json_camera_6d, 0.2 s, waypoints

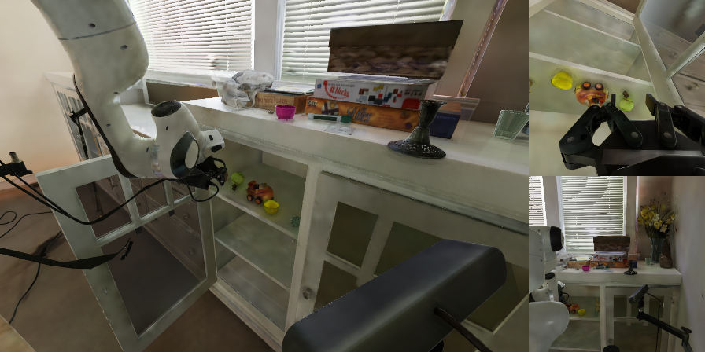R -178 18 783, 13 50 85, -95 -19 26, 57. Camera 136, 3 -89 -46
{"arm": {"position": [-0.178, 0.018, 0.783], "rotation": [-0.296, 0.842, -0.450, -0.946, -0.193, 0.261], "gripper": 0.057}}

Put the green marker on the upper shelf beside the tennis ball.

{"arm": {"position": [-0.183, -0.023, 0.721], "rotation": [-0.345, 0.792, -0.504, -0.931, -0.220, 0.291], "gripper": 0.027}}
